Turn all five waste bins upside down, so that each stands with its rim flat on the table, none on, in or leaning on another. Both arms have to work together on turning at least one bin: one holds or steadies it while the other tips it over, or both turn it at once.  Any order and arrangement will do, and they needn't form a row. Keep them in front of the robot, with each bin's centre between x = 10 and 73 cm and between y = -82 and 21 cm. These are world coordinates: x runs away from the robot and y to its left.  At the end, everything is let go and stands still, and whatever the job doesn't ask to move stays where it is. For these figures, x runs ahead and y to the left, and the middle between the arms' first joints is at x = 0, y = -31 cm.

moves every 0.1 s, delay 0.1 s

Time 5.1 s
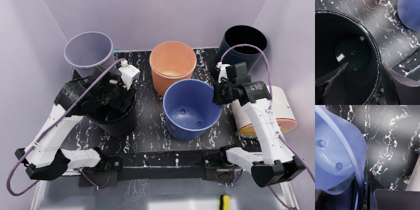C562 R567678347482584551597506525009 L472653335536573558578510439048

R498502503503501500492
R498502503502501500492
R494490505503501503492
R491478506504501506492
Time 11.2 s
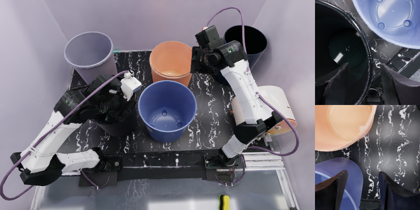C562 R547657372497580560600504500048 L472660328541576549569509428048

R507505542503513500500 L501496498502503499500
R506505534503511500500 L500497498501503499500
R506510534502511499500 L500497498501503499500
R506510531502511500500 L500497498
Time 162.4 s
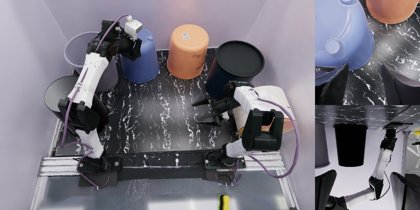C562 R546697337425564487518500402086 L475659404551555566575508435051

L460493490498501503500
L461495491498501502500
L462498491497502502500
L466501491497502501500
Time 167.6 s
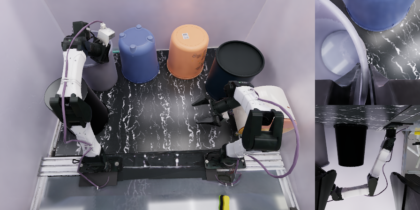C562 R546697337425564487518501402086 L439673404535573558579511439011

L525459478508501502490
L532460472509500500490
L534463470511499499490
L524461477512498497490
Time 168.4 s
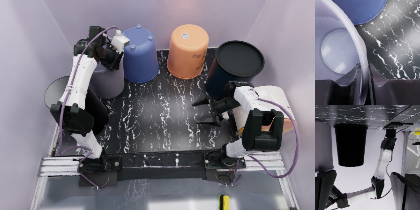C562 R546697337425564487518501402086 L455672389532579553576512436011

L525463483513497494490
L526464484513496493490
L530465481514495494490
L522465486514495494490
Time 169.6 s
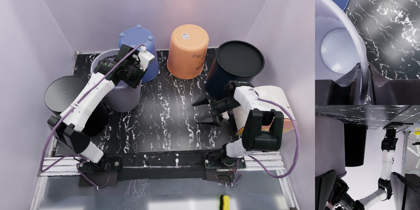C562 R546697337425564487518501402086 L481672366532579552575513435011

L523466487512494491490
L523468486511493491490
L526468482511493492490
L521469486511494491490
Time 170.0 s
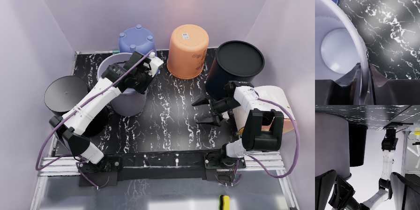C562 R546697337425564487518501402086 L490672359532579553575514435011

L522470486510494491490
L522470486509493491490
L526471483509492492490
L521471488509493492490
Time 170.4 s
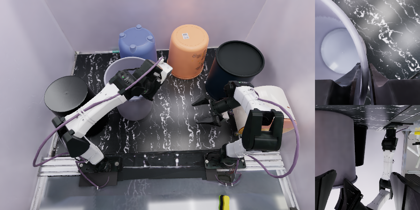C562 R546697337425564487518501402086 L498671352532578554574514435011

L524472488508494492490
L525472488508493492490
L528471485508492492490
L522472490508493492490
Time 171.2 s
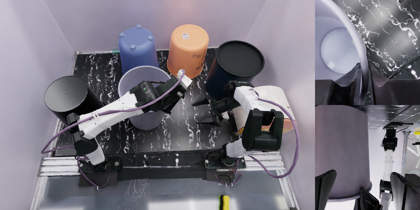C562 R546697337425564487518501402086 L516671338532577554574515435011

L522475487506494492490
L521475487506493493490
L525473485507493493490
L519474490507493493490
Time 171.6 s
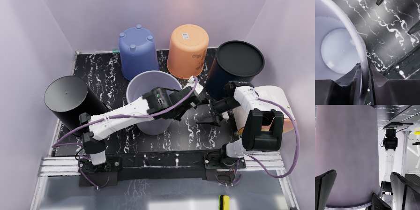C562 R546697337425564487518501402086 L526671331533577555574515435011

L519481486505494493490
L518485487505493494490
L522486487506493494490
L519498489504494494490
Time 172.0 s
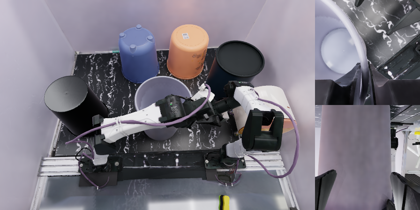C562 R546697337425564487518501402086 L535672324533577555575515435011

L512508491501495494490
L506510496498494494490
L505514497495495494490
L507514498495495495490
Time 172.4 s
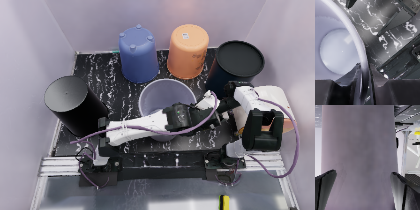C562 R546697337425564487518501402086 L538674320533574559575517436011

L507513498495496495490
L507513498494496496538
L507513498494496497538
L506512498495496498533
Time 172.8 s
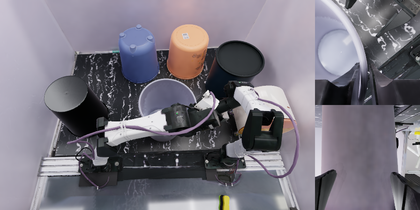C562 R546697337425564487518501402086 L538675320534574558576516436030

L505502499496497495500
L503497499497497495500
L502498499497498496500
L500498499498499497500
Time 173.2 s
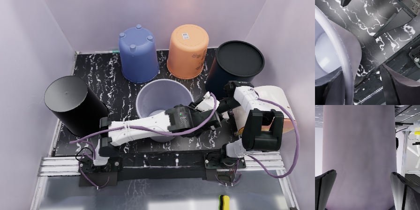C562 R546697337425564487518501402086 L539678320533575558577514438048

L502480501503500495500
L505463502509501492500
L507446502514502489500
L508431501518503486500
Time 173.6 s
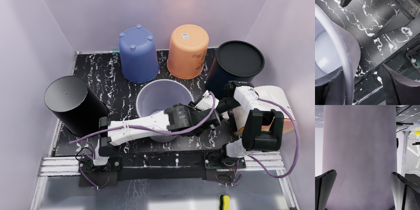C562 R546697337425564487518501402086 L540676320535574558579511439048

L504440503517502489500
L501455503514502493500
L498467504511501495500
L497471504509501496500
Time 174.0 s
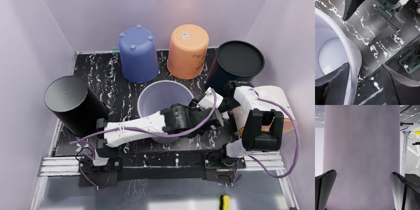C562 R546697337425564487518501402086 L542667320541567563579510439048

L497471504509501496500
L497472504508501496500
L497473504507500496500
L497479503505500496500
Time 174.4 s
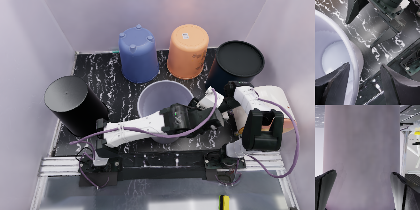C562 R546697337425564487518501402086 L543664321541564565578511439048

L497487502503500498500
L498496501
L500503500
L502507499
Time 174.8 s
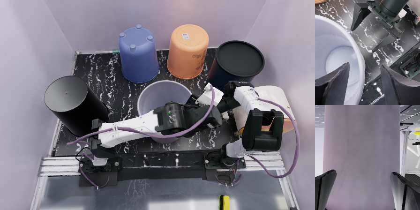C562 R546697337425564487518501402086 L541658321544559568579511439048

L502508499
L502507499
L502507499
L502507499
L502507499
L502507499
L501505499
L500503499
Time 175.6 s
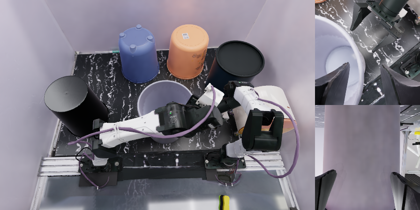C562 R546697337425564487518501402086 L542659321543560568579512439048

hold
hold
hold
hold
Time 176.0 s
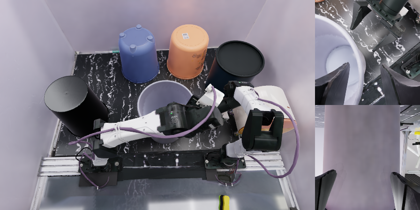C562 R546697337425564487518501402086 L542660321543560567578512439048

R500486501503501502500 L490495507496497497500
R500473502506502505500 L479490514493494494500
R500459502510504507500 L469485521490492492506
R500450500512505508500 L459480528488489490506
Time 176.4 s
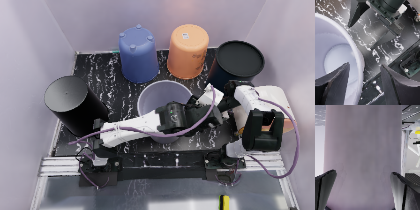C562 R546694338423563489517503401086 L541660322543562566579509440049

R500447498513505509500 L454477529487489489505
R500459497509503507500 L465483519490492491500
R501461498508504507500 L467490516489493493500
R503460498509505507500 L469495516488493493500
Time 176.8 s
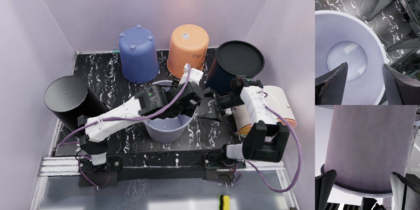C562 R546681339419559500512516402086 L529653331542564564586495449054

R504453498512507507500 L464496522486491493500
R503460497511505505500 L469495518489492494500
R504460498511506505500 L468492516490492493508
R506460500510508506500 L468491514489493491508
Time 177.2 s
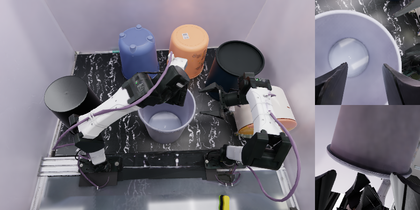C562 R548670339417554510505526404086 L520652339540568561590485458055

R509456503511510506500 L464491518488491490506
R511451505513512506500 L458492522487489489505
R512450507513512506500 L459494519486489488500
R512455508512512506500 L466498514486491489500
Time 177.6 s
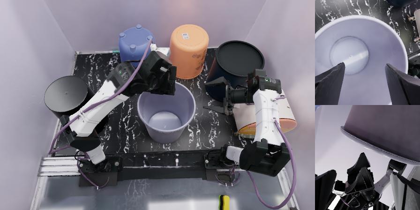C562 R551658341416549524495537407086 L510649346540570559592473470064

R504483503505503505500 L466502514485490488500
R495509497499495503500 L466505515484489488500
R493518496497492502500 L473505509486492490500
R490532494494490501500 L477504508487492489508
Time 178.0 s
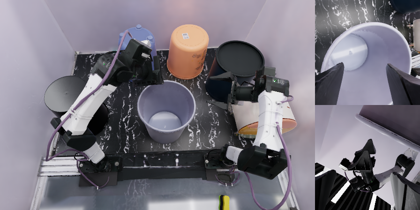C562 R552653342416545531489542410086 L498649353539574555591461487066

R488539492492488499500 L481505504487493489508
R486545490491487498500 L479507505487492489506
R488549493491487496500 L477508507487491489500
R489552495491488494500 L478509505486491488500
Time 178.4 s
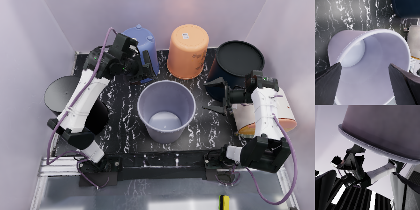C562 R549662340412545516498531405086 L491651357540577550588453502074

R490553496492488493500 L481510503486491488500
R490554498492489494500 L483511502486491488507
R491555499493490494500 L485512501486491488507
R491555500493490494500 L486512501487492488505
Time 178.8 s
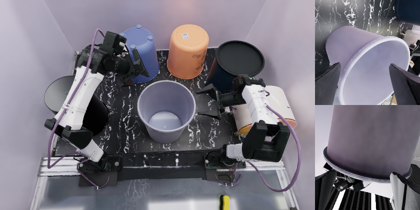C562 R545676340412548501510519402086 L484656360541580543583447519078

R490555500493491494500 L488513501487491488500
R489554501494491495500 L489514500487491487500
R489554501493492496500 L491514500488492487500
R489552501493493496500 L491518499486490486507
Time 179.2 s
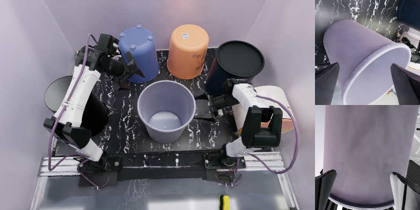C562 R541690340414549488519509402086 L479662361544583535575445536080

R490550501493494496500 L492521498484489485507
R493536499496496496500 L494526495481488485505
R497523498499498497500 L496528493480488485500
R500512497501499497500 L499530489480488484500
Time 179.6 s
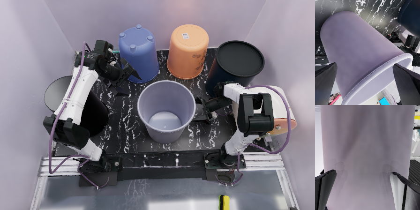C562 R538702341415549480524502403086 L475671360548584525564447555087

R501508496500500497500 L502530486479489484500
R501507495499499497500 L505530483479489484500
R501507494499499497500 L507528482479489484500
R501506495499499497500 L510529479479489484500
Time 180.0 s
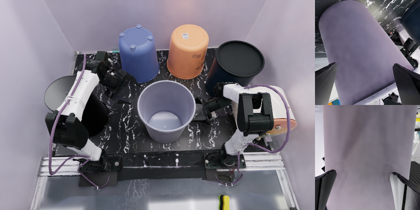C562 R538703341415549480524503403086 L474683356555583511552456574087

R501504496 L511528478478489483500
R500502498 L513526477478488483500
L514524477478488482500
L511513484485491485500
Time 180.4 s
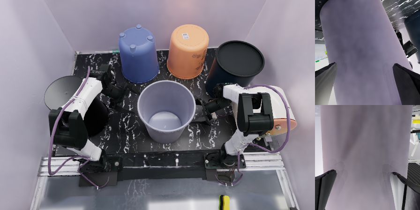C562 R538705340417551479525501403086 L477695349563578498539471587087

L511509485486491485500
L510505487487491485500
L509507484487492486500
L508507484486492486500
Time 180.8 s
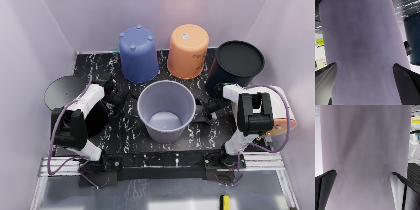C562 R538705340417551479525501403086 L480701344570571492530481594087

L508503487488493486500
L507501487489493486500
L506499488490494487500
L505498489491495489500
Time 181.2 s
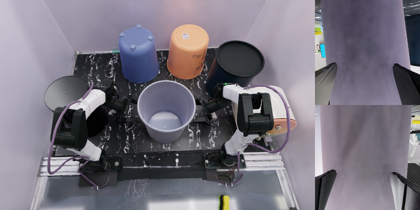C562 R538705340417551479525501403086 L481705341576564489523489597087

L504497490491495489500
L504497489491495489500
L504499488490495489500
L503498489491496490500
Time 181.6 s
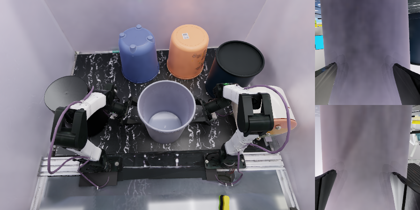C562 R538705340417551479525501403086 L483706339580559488518494598087

L502495492494497491500
L501494494495498493500
L501494493496498494500
L500495493496498495500
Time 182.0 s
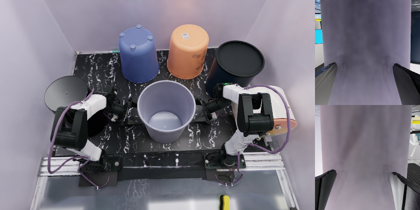C562 R538705340417551479525501403086 L483706339582555488516497599087

L500496493496498495500
L500496494497499495500
L500496497498499497500
L500497499
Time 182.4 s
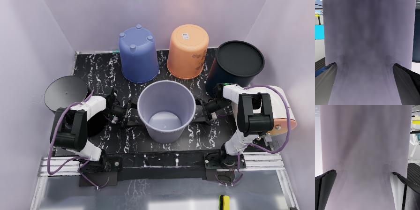C562 R538705340417551479525501403086 L483706337584552488515499599087

hold
hold
hold
hold
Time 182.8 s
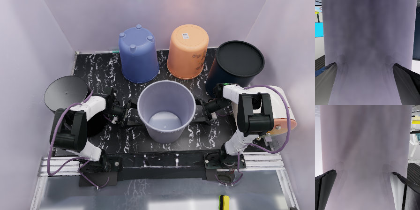C562 R538705340417551479525501403086 L484705337585551488514499599087

hold
R496499500 L504501500
R491499500 L508502501
R488499500 L511502501
R488499501 L512501501
R490498502 L512499499501501500500
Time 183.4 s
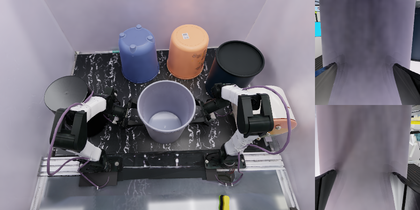C562 R536705339417552478526501404086 L485705337585551488513500599087

R491497501500502503500 L511498499501501499500
R490493499500501505500 L511495497502502497500
R488490496500500507500 L513491496503504496500
R485478495499499510500 L516479495504505492500
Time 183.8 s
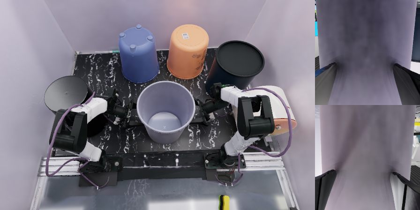C562 R535705340417553480525502403086 L486705337586551489513501599087

R482466494498499514500 L519466493504506489500
R482452495506498515500 L518453494512506489500
R483440495513497516500 L518442494519507489500
R483438496519497517500 L518443495526507488500
